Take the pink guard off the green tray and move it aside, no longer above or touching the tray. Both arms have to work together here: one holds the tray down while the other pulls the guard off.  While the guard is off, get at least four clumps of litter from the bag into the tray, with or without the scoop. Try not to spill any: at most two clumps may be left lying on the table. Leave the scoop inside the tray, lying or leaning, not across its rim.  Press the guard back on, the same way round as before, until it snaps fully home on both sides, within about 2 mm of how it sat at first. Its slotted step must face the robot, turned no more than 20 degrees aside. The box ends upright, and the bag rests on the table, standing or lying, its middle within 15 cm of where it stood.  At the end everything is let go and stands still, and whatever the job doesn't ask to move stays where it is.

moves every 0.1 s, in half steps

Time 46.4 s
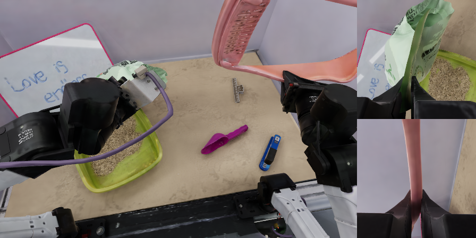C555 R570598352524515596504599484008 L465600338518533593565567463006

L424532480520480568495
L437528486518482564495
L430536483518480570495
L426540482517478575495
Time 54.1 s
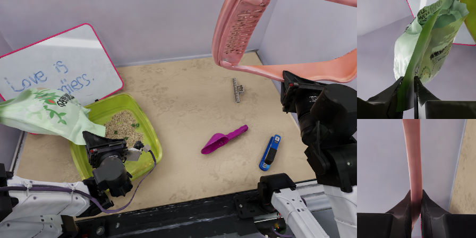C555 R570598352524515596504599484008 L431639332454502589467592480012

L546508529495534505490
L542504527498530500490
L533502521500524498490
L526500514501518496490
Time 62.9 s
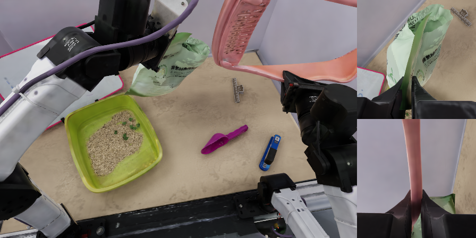C555 R570598352524515596504599484008 L490588364540542582577533446007

L607466581504522446494
L609466566504526448494
L614472562500528445494
L608472559498528445494
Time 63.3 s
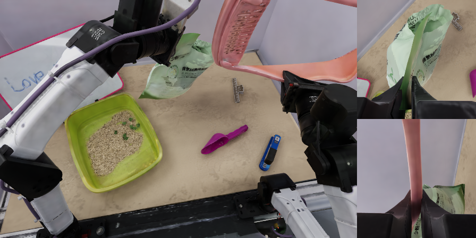C555 R570598352524515596504599484008 L498596372546547576578521440007

L597462556502526446494
L588470556500524447494
L583478549498522451494
L582478547498522451494
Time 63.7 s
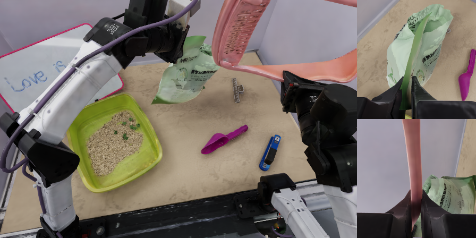C555 R570598352524515596504599484008 L503602379552550569577508436007

L579472541499520453494
L574468530501520456494
L569460525503518456494
L568454521505518456494
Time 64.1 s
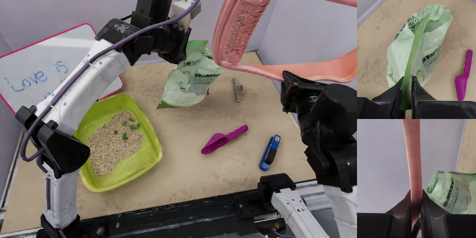C555 R570598352524515596504599484008 L505608383554553565576501435007

L564452518504518458494
L564452518504518458494
L564454516504518458494
L563456514504516460494
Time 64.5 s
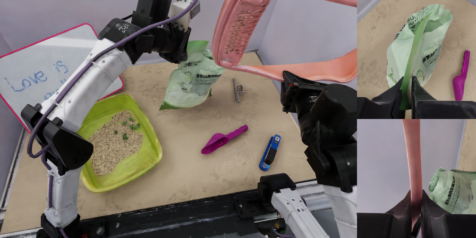C555 R570598352524515596504599484008 L505610384556554563576498435007

L563460514502516460494
L563456512504516460494
L561452510506516460494
L560446507506516462494
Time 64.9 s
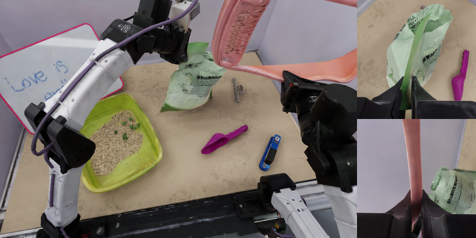C555 R570598352524515596504599484008 L506612385557555562575496435007

L560444507508516463494
L560444507508516463494
L558446505508516463494
L558446505508516463494
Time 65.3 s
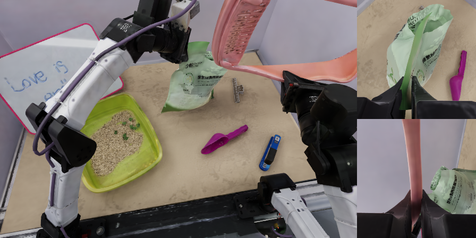C555 R570598352524515596504599484008 L507611385558555560575493434007

L556448507509514465494
L551448510513514470494
L543450511516512474494
L535454511518510478494
